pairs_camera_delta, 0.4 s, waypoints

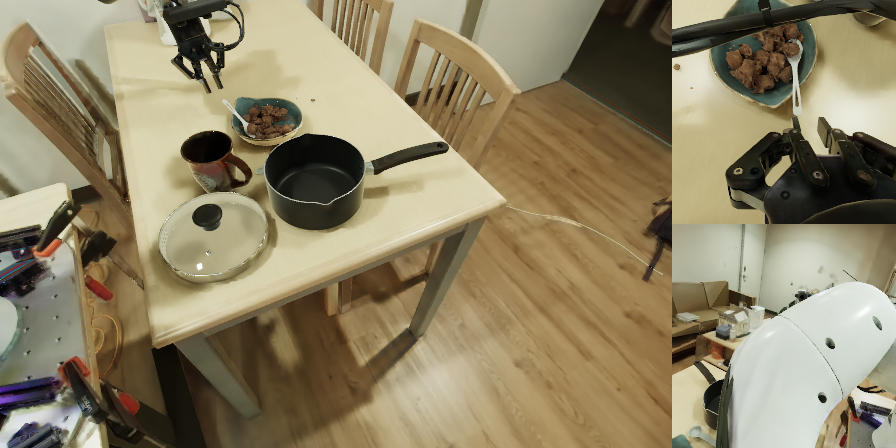R -313 -351 920, 29 82 49, -75 51 -43, 29. Camera 584, 0 -63 -78

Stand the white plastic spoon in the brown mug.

position x=+5 y=-4 z=+3 rotation rx=-1.1 ry=+0.2 rz=-1.8 grip=+1
